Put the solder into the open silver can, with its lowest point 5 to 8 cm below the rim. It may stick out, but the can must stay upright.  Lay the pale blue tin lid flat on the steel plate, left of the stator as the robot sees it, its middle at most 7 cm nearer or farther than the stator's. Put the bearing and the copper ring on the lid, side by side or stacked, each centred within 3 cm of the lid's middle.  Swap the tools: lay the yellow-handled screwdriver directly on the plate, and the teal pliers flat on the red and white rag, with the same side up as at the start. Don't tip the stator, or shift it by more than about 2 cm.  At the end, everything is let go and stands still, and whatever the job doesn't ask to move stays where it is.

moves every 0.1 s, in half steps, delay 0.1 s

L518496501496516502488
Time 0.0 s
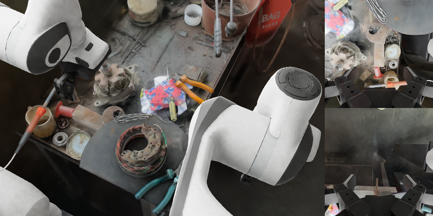C561 R551701325500600499457499410085e498617219 L449702377500600499453499412085e395616273

L535492499495532502488
L564486500489554505491
L583482499484570509500
L597482500479582512486
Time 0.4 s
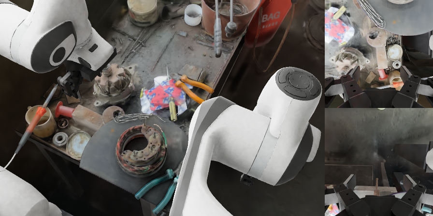C561 R551701325500600499457499410085e498617219 L454700376500600499439499421073e395615275

L602484502476588515485
L602490502474590514488
L601494504474590514500
L600498503474590514485
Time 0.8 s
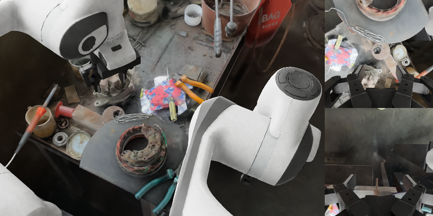C561 R551701325500600499457499410085e498617219 L468697375494600493412492454059e399611288

L600502503473590512485
L598506499473590512487
L598510499472590511500
L598516497469590510485
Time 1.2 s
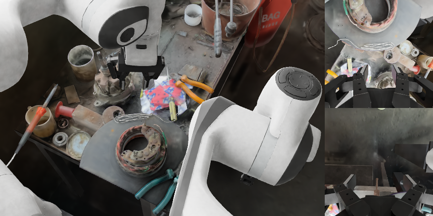C561 R551701325500600499457499410085e498617219 L483696374486598487401486499044e408608300

L597518495469588510485
L599524495467588509485
L598528493467588509493
L599534490464588508488
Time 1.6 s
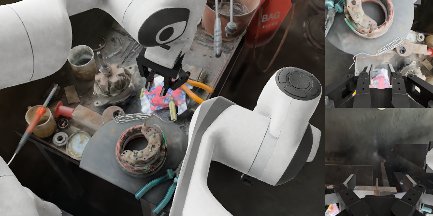C561 R551701325500600499457499410085e498617219 L497699372478596483411487544029e421609310

L599538490464586508488
L587536493467578509489
L577532496470568507500
L552520503479546507500
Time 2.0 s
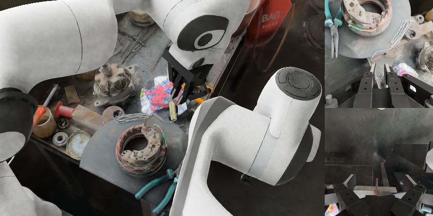C561 R551701325500600499457499410085e498617219 L511704369469593480437496577017e433613319

L529510506487526506500
L510502508492514506500
L501496506494508507500
L496496506496506506500
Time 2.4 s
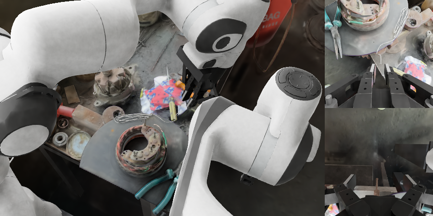C561 R551701325500600499457499410085e498617219 L516706369466592479448500585017e440616323

L498498505496504506500
L500502504
L501504502
L501504502
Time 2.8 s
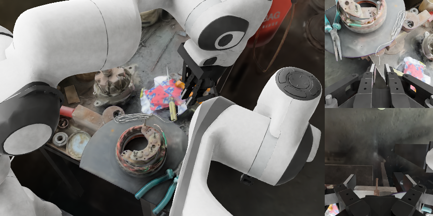C561 R551701325500600499457499410085e498617219 L516705370463591479450500586017e441616323

hold
hold
hold
hold
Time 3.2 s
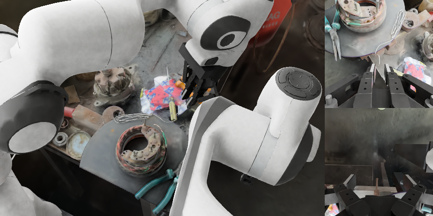C561 R551701325500600499457499410085e498617219 L516706370462590478450500587017e442617324

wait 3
L488520492
L479542488502498499500
L473558484
L470570483
L475560483
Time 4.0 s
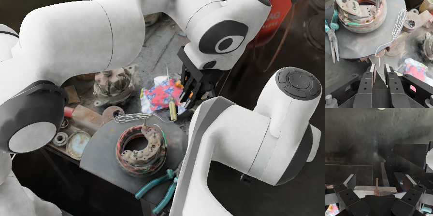C561 R551701325500600499457499410085e498617219 L514710369461589477450500587017e442617324

L478546486505498496500
L484526490504498494500
L490514493504498494500
L491506495504498494500
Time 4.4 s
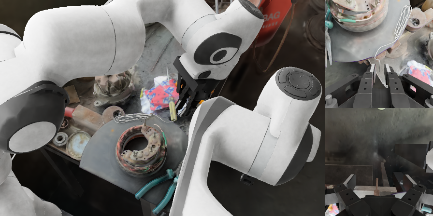C561 R551701325500600499457499410085e498617219 L512716368461589477450501587017e442617324

L494504496504498494500
L493504494504498494500
L493506494504498494500
L493506494505498496500
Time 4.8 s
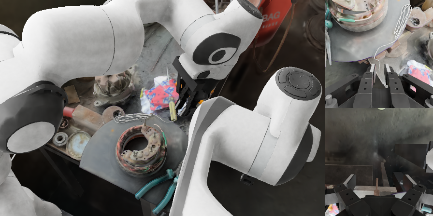C561 R551701325500600499457499410085e498617219 L512716368462589477450500586017e441616324

L495504494
L496502495501498497483
L498502496500498500483
L502502499500498500485
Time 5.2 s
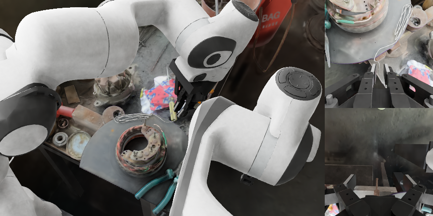C561 R551701325500600499457499410085e498617219 L511717367463590479450500587011e439615322

L504502500500498500494
L504502500
L504502500
L504502500
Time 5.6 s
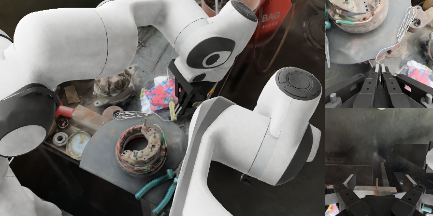C561 R551701325500600499457499410085e498617219 L511717367463591479449500586002e439615322

L504502500
L504502500
L504502500
L504502500
L504502500
L504502500
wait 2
R482498495500518500494 L503482516
R465498490500536500494 L503462531
R440496484500560500488 L490422560513488500498
R422496474500574500492 L474388582527478501498
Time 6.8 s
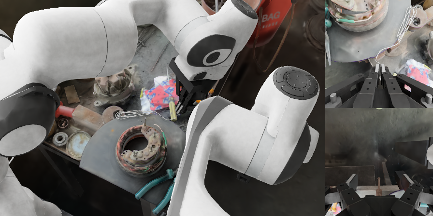C561 R549700326500600499448500414077e497617219 L512715369465591479448500585002e438615322

R414498465500584500488 L452368601540466501498
R414498460500588500492 L434358605549460502498
R415500458500590500487 L417374613553456500498
R417500459499590498492 L405394616554454497498
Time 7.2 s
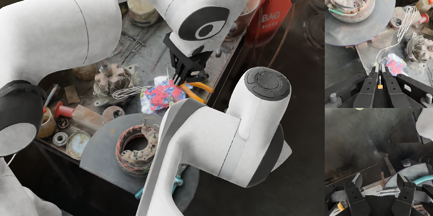C561 R537699324500600499419499441062e489622214 L508700384470595491434486574002e434613321

R420500460499590498487 L400426627554452493498
R420500460499592498492 L395454636554452488498
R421502461502592499487 L389472637553454487498
R421502461502592499492 L386480636553454487498
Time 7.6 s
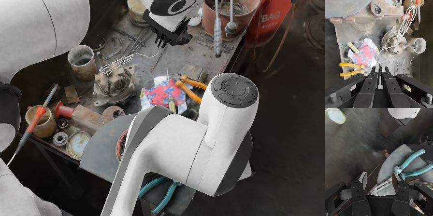C561 R524697320499600499402499482045e480630209 L497688405474596510417473549002e426611317

R420512464501590497485 L383484628554454484498
R419522467501588497490 L383486624553454482498
R428546478499570498494 L378498613553456480498
R439568486499554498500 L373508606551456477498
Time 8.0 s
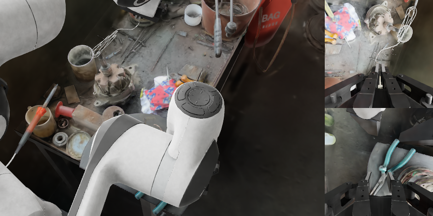C561 R511698317500600500403500525029e472639204 L482687428478593530406472518002e421610317

R466558489500534500500e465548490 L366524596551458472498
R486542489500520500500e473534495 L362534587550460470498
R499522494502512499500 L360544579548462469498
R505510496503508501500 L364550573547462468498
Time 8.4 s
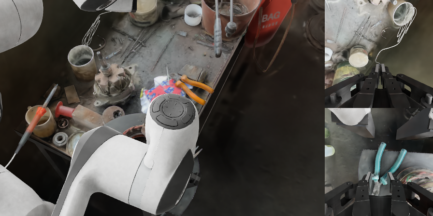C561 R504705315501600499408501540029e467645202 L463691447482585549402485490002e417609317

R504508498501508502500 L397566549535472475498
R504508498501506502500 L431582532525480482498
R504508498 L468564512514490492498
R501506497 L492540506507498497498
